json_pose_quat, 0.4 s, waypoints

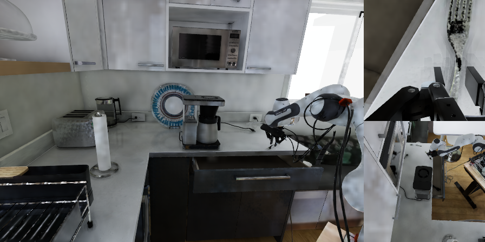R 569 -590 215, 10 -26 -96, 99 -2 11, 28. Camera 62 627 716, 76 -58 -30, -60 -80 3
{"arm": {"position": [0.569, -0.590, 0.215], "rotation": [0.128, 0.711, 0.690, -0.054], "gripper": 0.028}}

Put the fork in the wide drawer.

{"arm": {"position": [0.575, -0.596, 0.197], "rotation": [0.140, 0.707, 0.691, -0.057]}}
